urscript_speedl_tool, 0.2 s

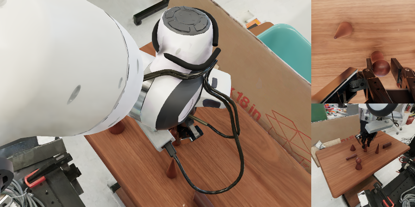R 45 721 379, 0 100 0, -56 0 83, 34. Camera 769, 0 85 53, 100 0 0

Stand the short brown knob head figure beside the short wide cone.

speedl(in_tool([0.004, -0.006, -0.073, 0.00, 0.00, 0.00]), a=5)
rq_move(107)
